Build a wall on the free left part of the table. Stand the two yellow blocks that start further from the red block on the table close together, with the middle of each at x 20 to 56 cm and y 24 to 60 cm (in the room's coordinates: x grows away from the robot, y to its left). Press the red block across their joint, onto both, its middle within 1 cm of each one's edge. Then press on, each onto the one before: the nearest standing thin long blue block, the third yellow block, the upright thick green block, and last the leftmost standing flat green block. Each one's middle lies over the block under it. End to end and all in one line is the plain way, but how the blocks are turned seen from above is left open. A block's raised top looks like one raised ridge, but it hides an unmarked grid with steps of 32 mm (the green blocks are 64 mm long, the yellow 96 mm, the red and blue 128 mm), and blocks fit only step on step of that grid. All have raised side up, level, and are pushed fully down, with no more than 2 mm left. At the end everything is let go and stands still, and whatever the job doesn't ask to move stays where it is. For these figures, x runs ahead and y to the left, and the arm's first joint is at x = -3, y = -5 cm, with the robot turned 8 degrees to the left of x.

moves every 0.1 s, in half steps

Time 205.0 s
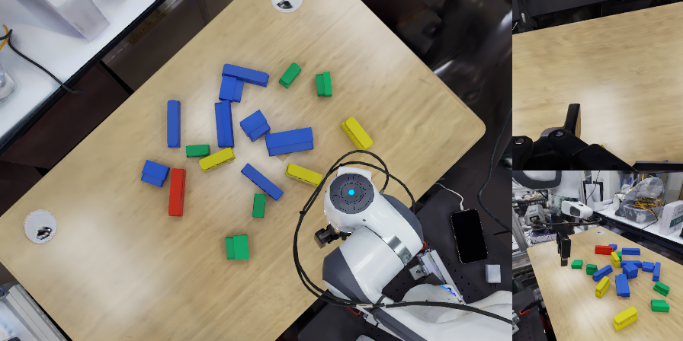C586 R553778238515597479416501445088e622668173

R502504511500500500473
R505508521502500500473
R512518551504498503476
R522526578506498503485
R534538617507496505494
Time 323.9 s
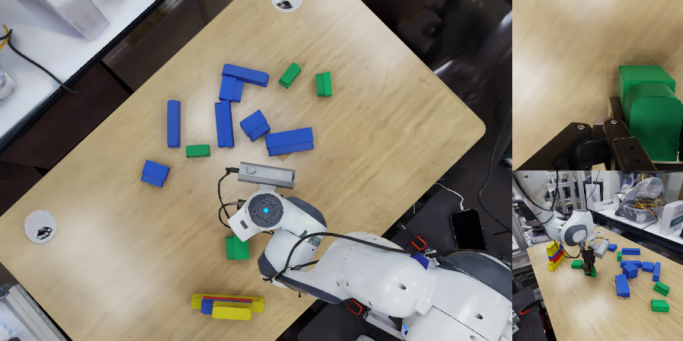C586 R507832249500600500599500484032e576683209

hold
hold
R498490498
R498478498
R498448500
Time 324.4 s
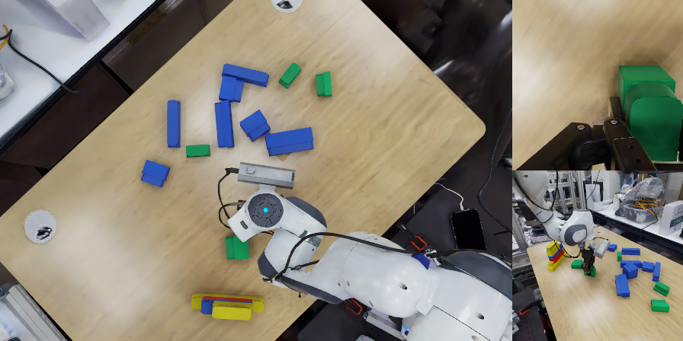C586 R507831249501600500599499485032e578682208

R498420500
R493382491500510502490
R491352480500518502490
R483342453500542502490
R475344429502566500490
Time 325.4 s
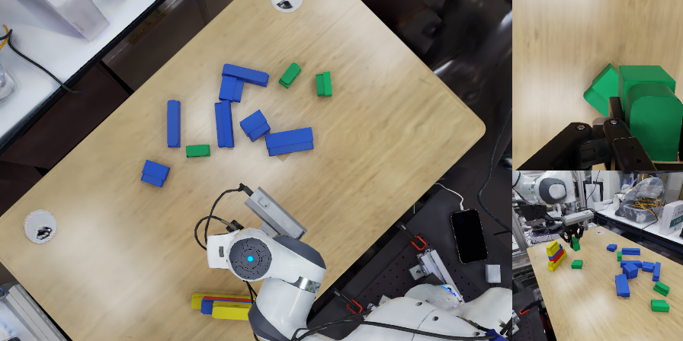C586 R500791228501600500569500428032e597670187

R459428402500604502490
R452436391498604502490
R448444380498602502490
R444460370498594502490
R440476365498588500490
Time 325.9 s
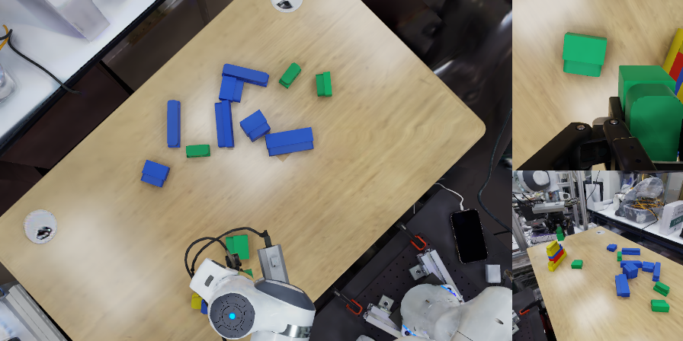C586 R492781207500600501517501401032e600669182

R445502374498564500490
R447522384498542500490
R457550416498524500490
R460570445498514500490
R466574474500510502490
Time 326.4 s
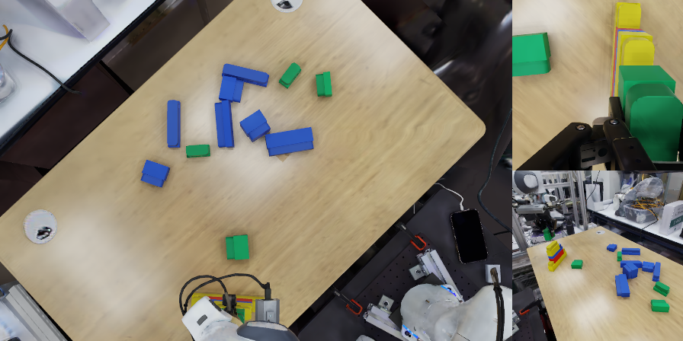C586 R488785188502600499498500400032e597670181

R469574491500508502490
R474560500501508504490
R478546501501506504490
R480528501503506505490
R482516501503506505490
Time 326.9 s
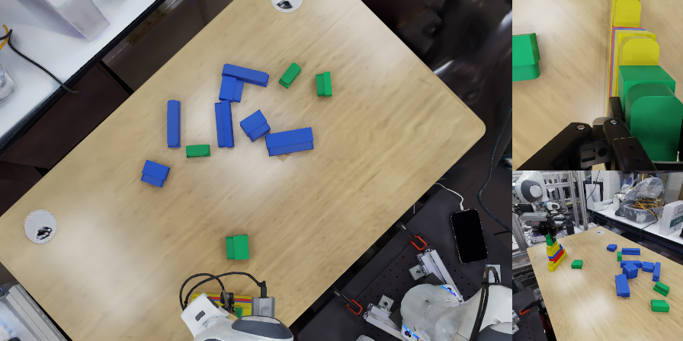C586 R486793187503600498497498400032e591671184

R482510501503506505490
R482508501503506505490
R482508501503506505490
R482508501503506505490
R484508499501504504490
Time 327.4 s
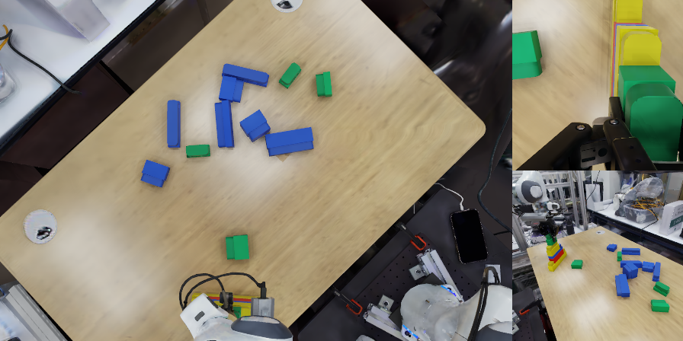C586 R485793187501600499495500400032e590671184

R490508498
R494504501
R497502504
hold
hold
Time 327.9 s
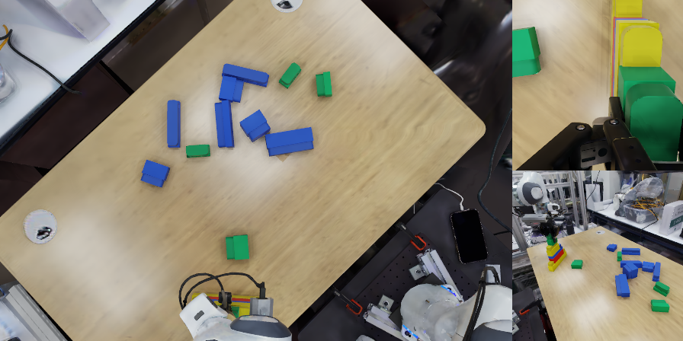C586 R484795187500600499494499400032e589672184

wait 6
R500502500500502498490
R498508500
R496512499
R496514497
R494518497
R492522499
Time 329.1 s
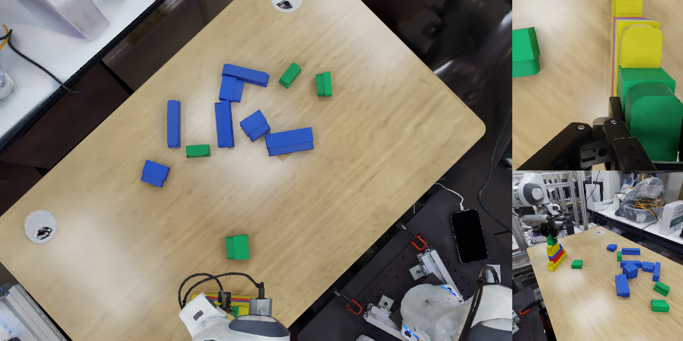C586 R484796187501600500494500400032e588672185

R490524498
R488526500
R492526499
R496526499498504498490
R498530498
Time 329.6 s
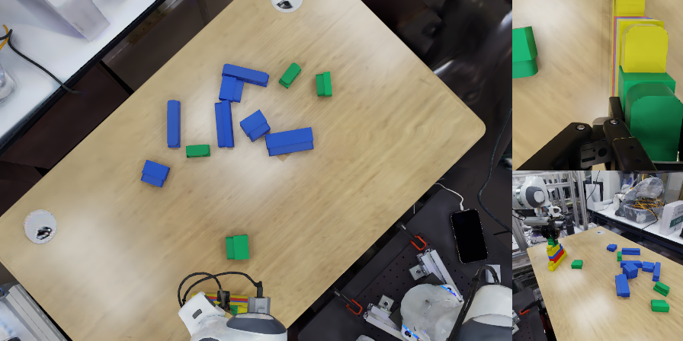C586 R483799187501600500494500400032e586673186

R500532498
R502536498498502498490
R504542499497502495490
R507548497497502495490
R509556497497502493490
R509562497495502493490
R511568498495502493490
R500500500500500500490
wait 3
R502502500500500500524
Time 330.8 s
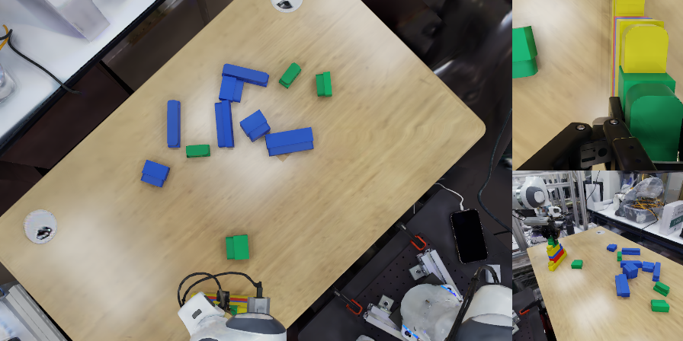C586 R483799187501600500493500400032e586673186

R502502500500500500524
R502502500500500500524
R502502500500500500516
R502502500500500500507
hold
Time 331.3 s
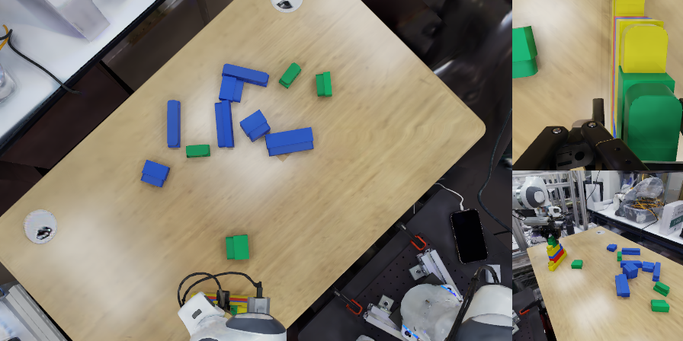C586 R483799187501600500493500400056e586673186

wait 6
R500486500
R500474500
R498440502
R500408502
R497374530
R498352554
R490380600496496497500
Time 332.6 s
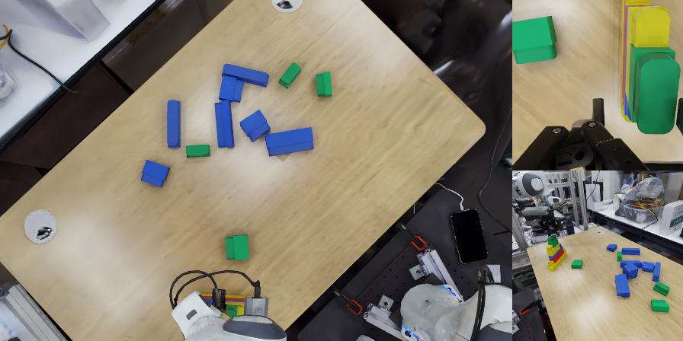C586 R481787191500600502493502400056e591671184

R483418635494494497500
R477468656493492495505
R472502666491490494505
R464528664491488494505
R458542663493488495500
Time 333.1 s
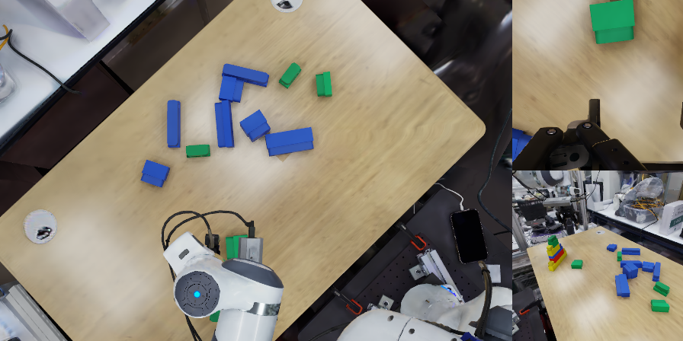C586 R478779223499600502495502400061e588673191

R454548663495486495500
R450550664495486495500
R446550666496486497500
R445548667496486497500
R445548669496486497500
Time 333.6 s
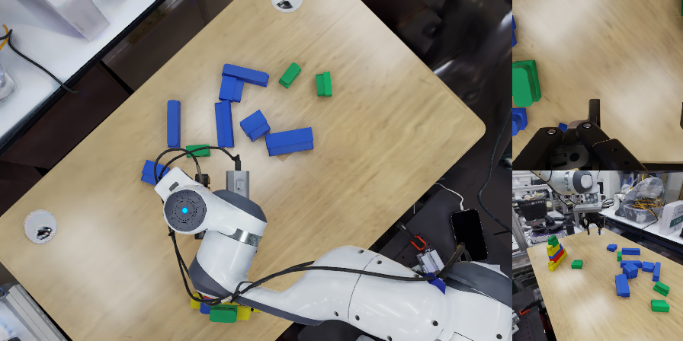C586 R472788255499600502500502400061e576682206

R445548671496486497500
R448554664494488497500
R451558654494488497500
R456572625494490497500
R462584597494490497500
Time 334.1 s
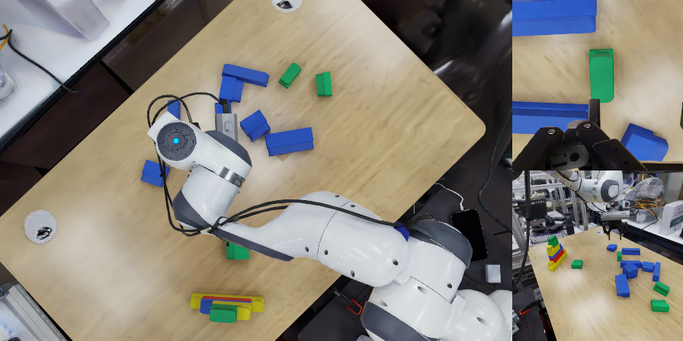C586 R466800283499600502504502400061e566698221

R469584558496492497500
R477578533496494497500
R481556515496494497500
R482536509
R483514507
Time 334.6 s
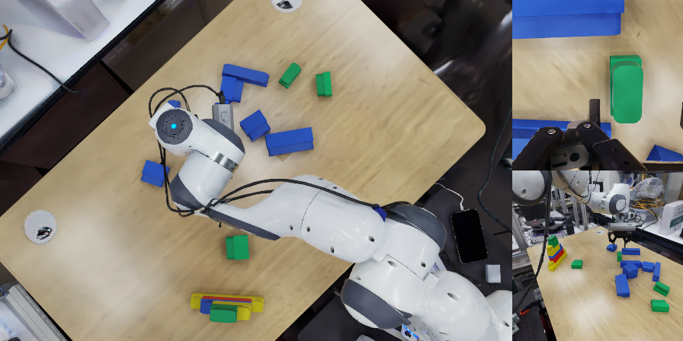C586 R465813288501600499505499400061e560709226

R485502508
R487496506
R487494506
R489496504
R489498504
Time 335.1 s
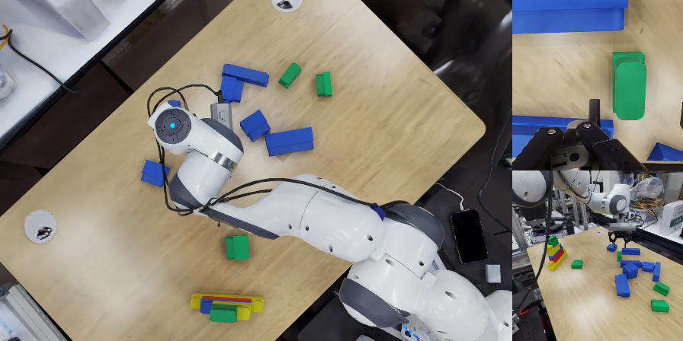C586 R464813288501600500506500400061e560710227

R491498503
R496500501
hold
hold
R505498497
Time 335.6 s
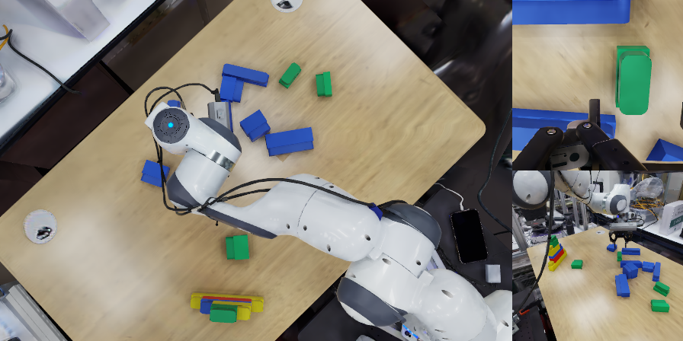C586 R462814289500600500508500400061e559711227

R505498497
R503498496
R503498496
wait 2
R500508498
R500516498
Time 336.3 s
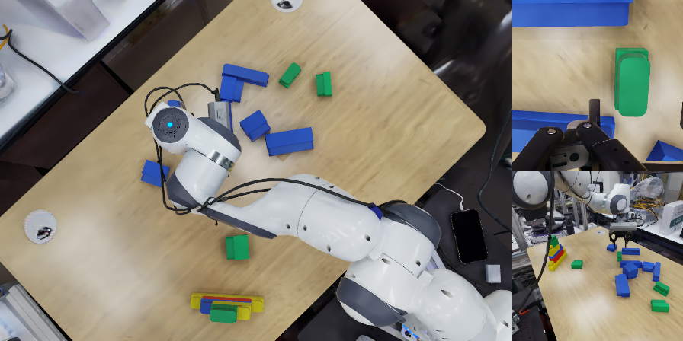C586 R463813289501600500508500400061e559711227

R498538498
R496556497
R494572497
R492580501
R489576504503500507500
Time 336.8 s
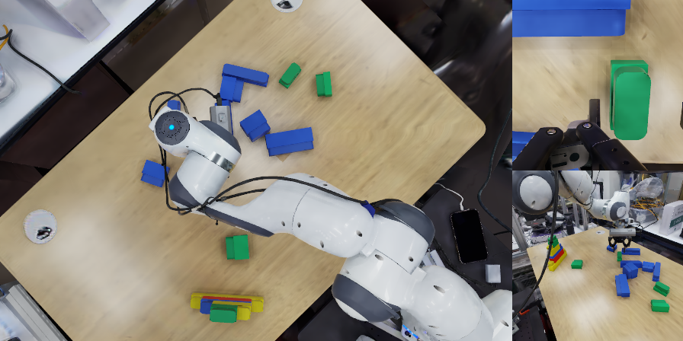C586 R464823288503600498508498400061e558715228

R489568506503502507500
R491554507503502507500
R491544505503500507500
R491530505503500507500
R491522505503500507500
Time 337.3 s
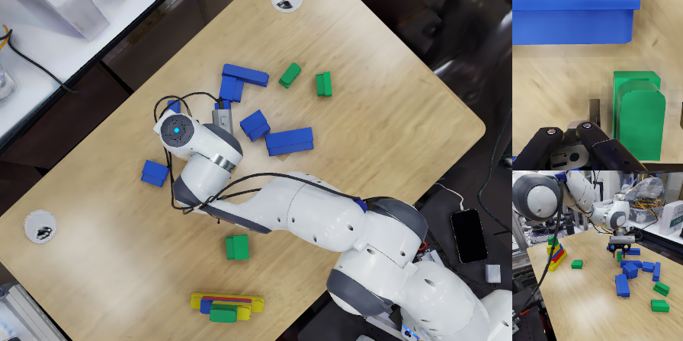C586 R464832288502600498508498400061e556719229

R491514505503500505500
R491508505503500505500
R491506505505500505500
R491504507505500505500
R491504507505500505500
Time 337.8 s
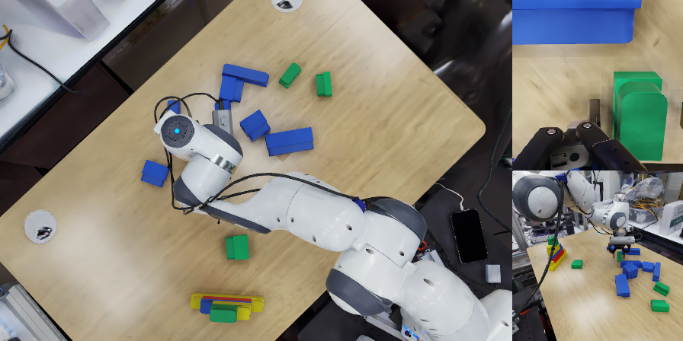C586 R464833288502600498508498400061e556720229

R493504505503500505500
R495504503
R500506502
R502504500
hold
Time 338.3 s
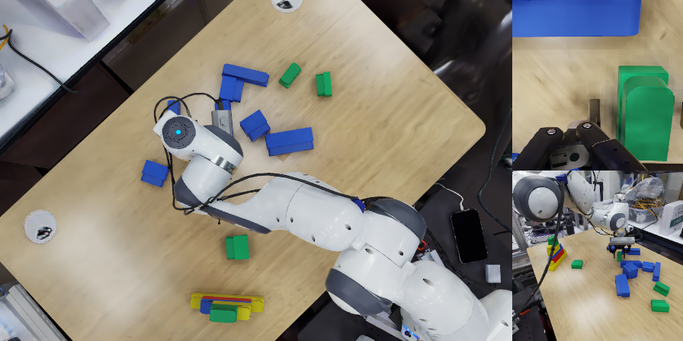C586 R463834288500600499508499400061e556720229

hold
hold
R502496500
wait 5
R500496498
R500496498
R500496498
hold
hold
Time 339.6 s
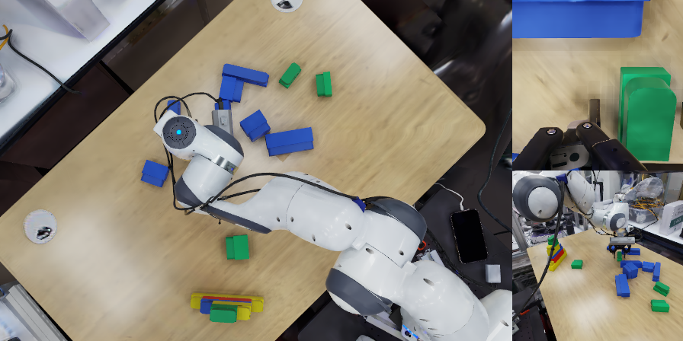C586 R463834289500600500508500400061e556720229

hold
hold
R503502496
R503502496500502500460
R502500498500500500460
R502500498500500500460
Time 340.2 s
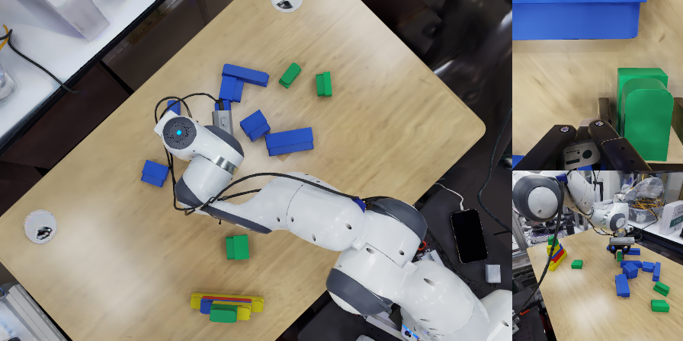C586 R463834288500600499508499400048e556720229

R500498500500500500460
R500500500500500500462
R500500500500500500470
R500500500500500500470
R500500502500500500470
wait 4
R498488500
R498476500
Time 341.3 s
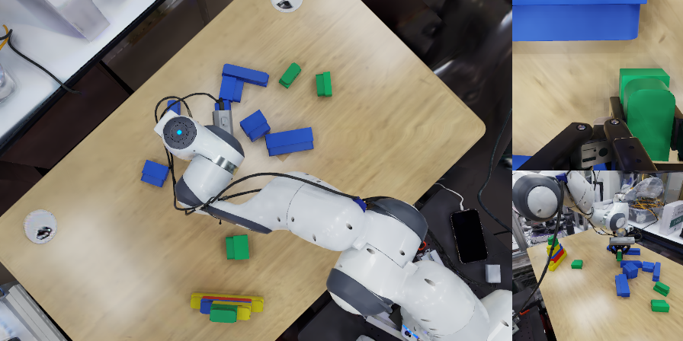C586 R463833288500600500508500400031e556719229

R498442500
R500414498
R508378477
R515352458
R526352415496504497490
